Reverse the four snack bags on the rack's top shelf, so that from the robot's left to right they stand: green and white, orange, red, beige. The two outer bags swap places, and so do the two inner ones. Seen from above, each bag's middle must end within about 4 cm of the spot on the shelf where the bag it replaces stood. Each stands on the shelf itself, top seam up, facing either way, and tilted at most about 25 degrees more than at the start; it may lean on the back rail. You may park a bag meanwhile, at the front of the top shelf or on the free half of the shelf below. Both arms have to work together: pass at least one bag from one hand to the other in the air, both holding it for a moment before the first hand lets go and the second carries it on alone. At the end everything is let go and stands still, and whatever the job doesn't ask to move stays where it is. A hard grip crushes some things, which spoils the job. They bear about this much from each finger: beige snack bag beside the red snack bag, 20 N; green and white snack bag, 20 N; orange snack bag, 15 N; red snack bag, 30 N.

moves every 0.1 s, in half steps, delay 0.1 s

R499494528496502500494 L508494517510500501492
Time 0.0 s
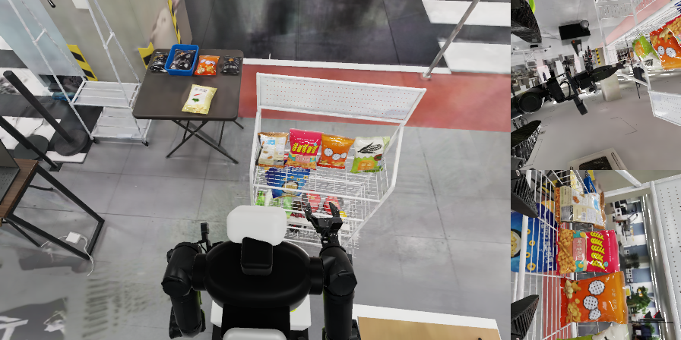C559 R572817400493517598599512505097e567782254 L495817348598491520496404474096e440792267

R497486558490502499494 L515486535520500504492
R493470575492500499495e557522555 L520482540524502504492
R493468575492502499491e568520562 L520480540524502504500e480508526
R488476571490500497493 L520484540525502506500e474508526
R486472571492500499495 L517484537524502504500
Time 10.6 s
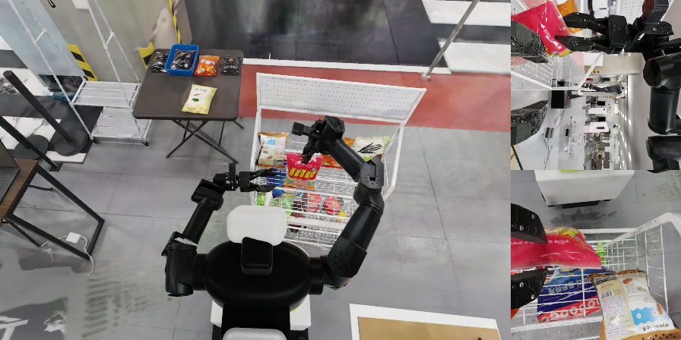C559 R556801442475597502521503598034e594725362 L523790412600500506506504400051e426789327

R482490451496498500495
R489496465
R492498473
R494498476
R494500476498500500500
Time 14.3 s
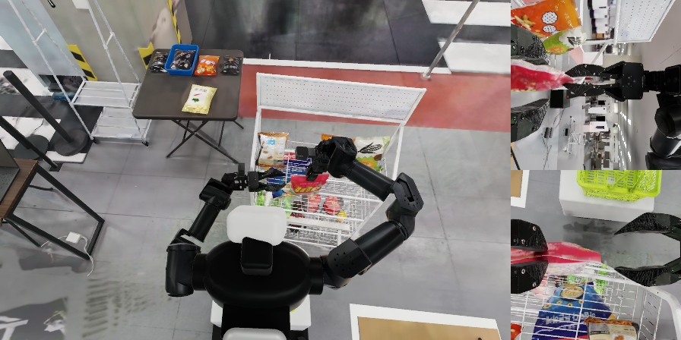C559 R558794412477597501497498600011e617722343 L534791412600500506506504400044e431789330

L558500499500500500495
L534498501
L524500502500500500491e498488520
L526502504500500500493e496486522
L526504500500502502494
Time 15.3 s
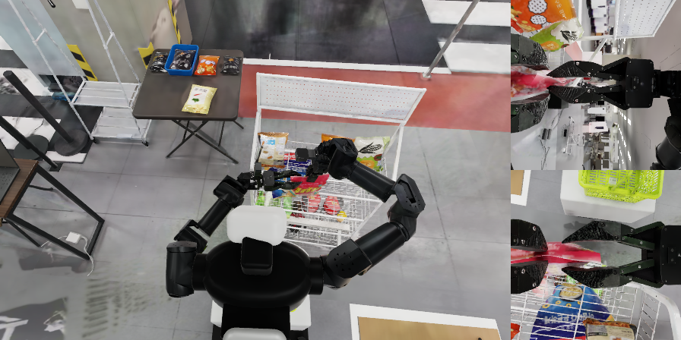C559 R557794411477597502496497600011e618722342 L551791413600500505505504400031e437786337

L514502501
L510500501
L504498500500500500493
L500500502500500500493e491494507
L500500502500500500486e491494507
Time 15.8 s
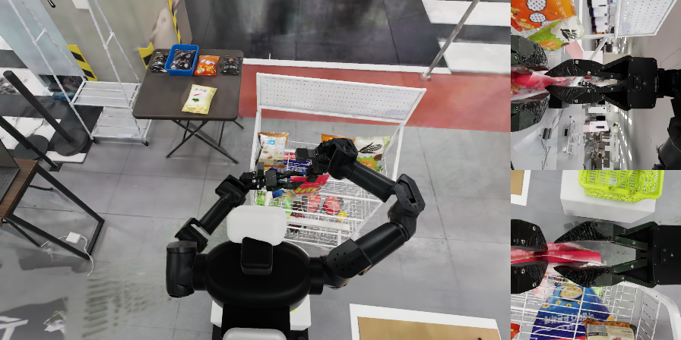C559 R557794411477597502496497600011e618722342 L553791412600500505505504400028e437785339

L498502502500500500486
L498502500500498500487
L500502500500498500490
L500500500500500500494
hold
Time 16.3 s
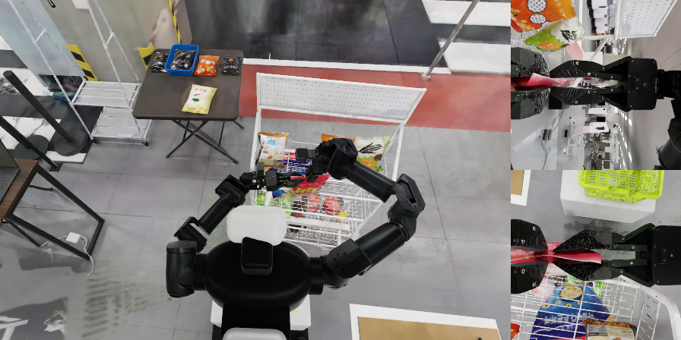C559 R557794411477597502495497600011e618722342 L553791413600500506506505400010e436784339

hold
hold
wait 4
R500496500500500500534
R502492500500500500534
R508466501498502500540
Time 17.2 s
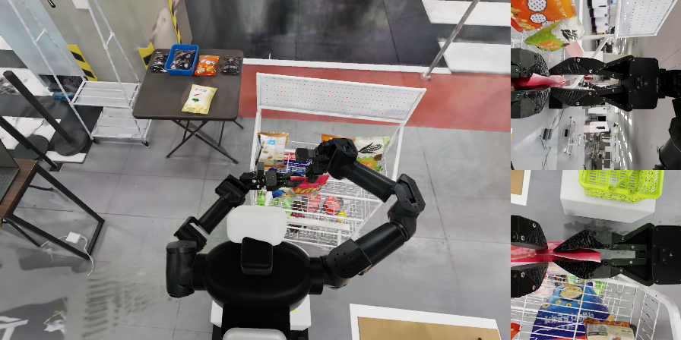C559 R557794411477597502496497600025e618721341 L553791413600501505505504400009e436784339

R514440503498504502526
R511448507500504502515 Le487490511
R499482516501510510514 L473494490e458494500
R490506525499518516510 L444492479
R492512527497520516507 L440492477
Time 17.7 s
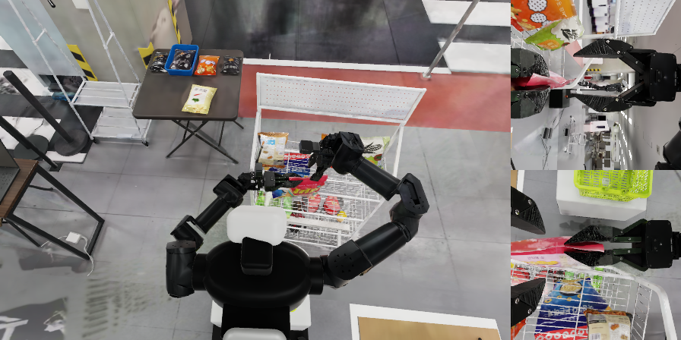C559 R559785413474596503499497600060e619719341 L551791412600501505505505400009e433783340

R488518527497518516500 L440492475
R485524531498520518500 L437488471
R486526527497520516500 L440490477
R488528527497520516506 L442490477
R485528529498520518506 L437488471
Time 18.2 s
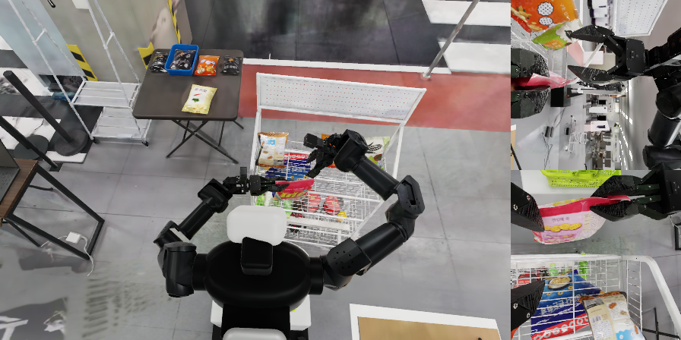C559 R556790422459591509520499598067e617724342 L533788405600501505505505400009e416783332

R486526527497518516505 L442490475
R486526527499518516500 L442490475e456494462
R485528529500520518500 L437488471e454492458
R486528525497518516500 L440490475
R484526526497518516507 L442490475
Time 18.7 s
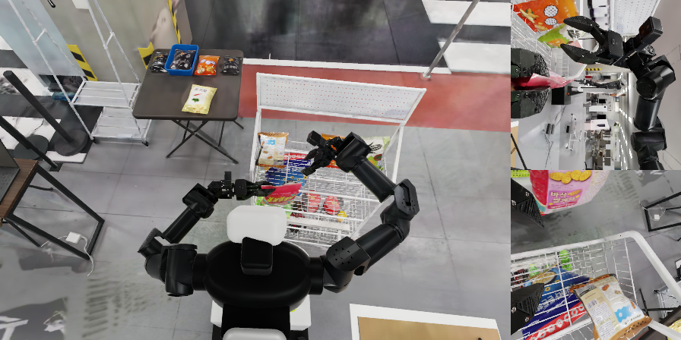C559 R552796430448584517537504593072e616731343 L518786398600501505505505400009e404781323

R483526530498520518507 L439486473
R486528525497518516505e488540501 L442488475
R486528527497518516500e486542501 L440490475
R483528530498520518500 L437488471
R486526527500518518500 L442490475
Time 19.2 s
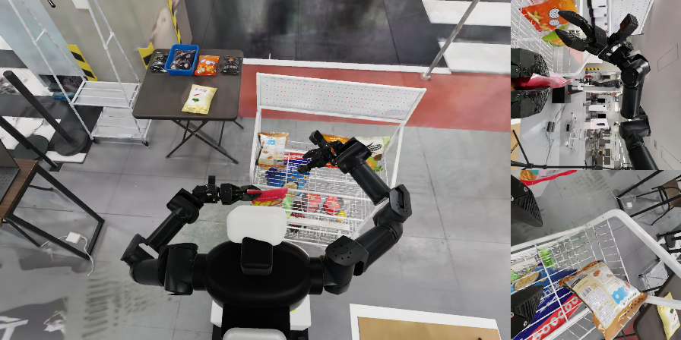C559 R548802438440575526551511585078e613739344 L502783392600501505505505400009e393775315

R485530531498522520507 L471494487e484490477
R481536540498526524507 L494498497e501504488
R478540542498528526506 L502496500
R482542542496528526500
R482542542496528526507
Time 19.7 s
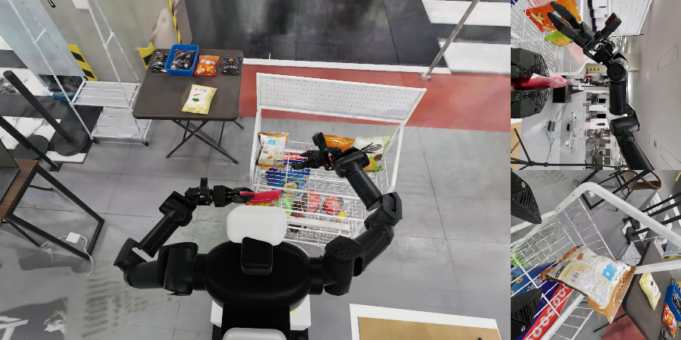C559 R544809449433562541566523572084e608749344 L496782389600501505505505400009e389773311

R482542542498530524506
R481542540498530524505
R479540540496528526500
R490528523497516516500
R492524521499514512506
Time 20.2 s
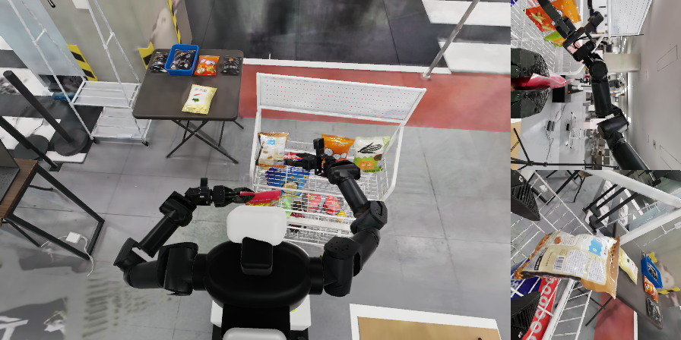C559 R539818460433549557574539554090e599760344 L496782389600501505505504400009e389773311

R491520529499518516506
R484528522497516516505
R495520512499510508500
R497514512499510508500
R493512515499510510500
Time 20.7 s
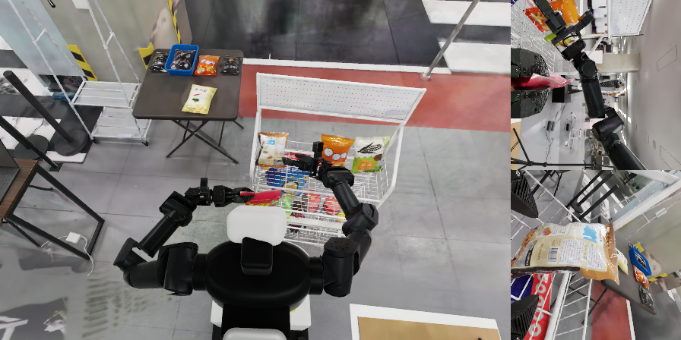C559 R537822466436542565576547545096e593765345 L497782389600500505505504400009e389773311

R491516509499508508500
R495512509499508506500
R495510509499506506500
R493512509499506508500
R493512509499506508500
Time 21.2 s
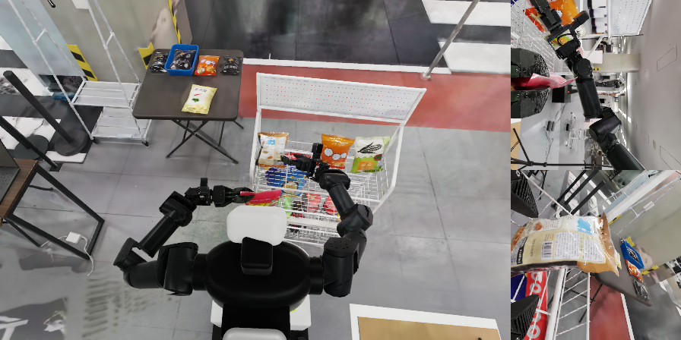C559 R536824469439539569576552539096e589767346 L497782389600500505505504400009e389773311

R495508507501506506500
R496506502
R498504498
hold
hold
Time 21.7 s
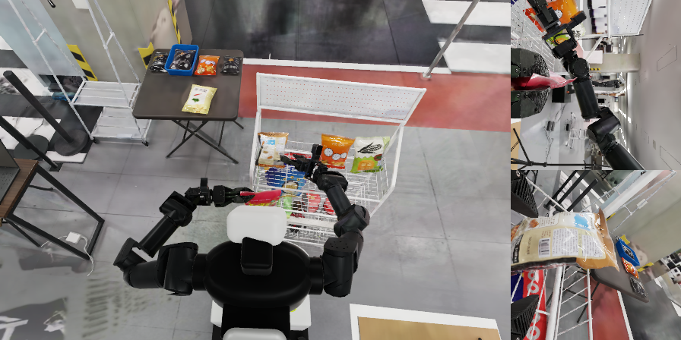C559 R535826470440536571576554537096e586768347 L497782389600500505505504400008e389773311

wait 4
R483504510
R468508519
R458510522
R462510523
R466512523
R464510523498502500500
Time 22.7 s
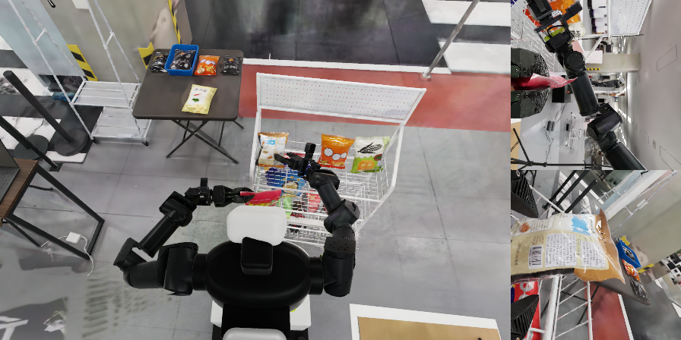C559 R527828475439536571575554537096e577767351 L497782389600500505505504400008e389773311

R480506506500500502495
R495500486502498504495
R504502478502498504490
R498500474502496504490
R500498474502496504490
